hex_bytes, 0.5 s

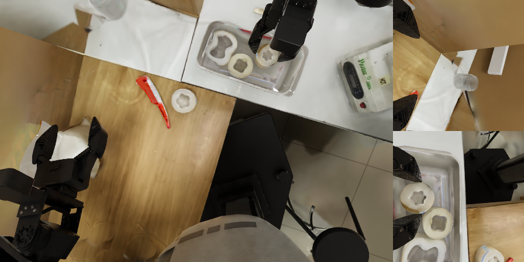R 102 632 120, -15 91 -39, -94 -1 34, 55. L -333 502 -34, -16 60 78, 98 1 19, 92. Camera 700, -12 99 -11, 99 12 0

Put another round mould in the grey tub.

7C382A85F800800800DA6800800800800800800000
